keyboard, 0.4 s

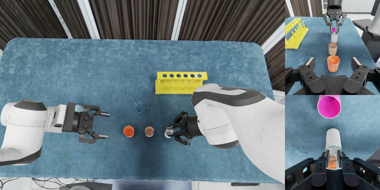R 108 772 164, -65 76 1, -2 0 -100, 19. L -150 722 174, 89 45 -1, -1 -1 -100, 75. Camera 859, -1 92 39, 100 1 0

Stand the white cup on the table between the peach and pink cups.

R> f2 s1 L> x1
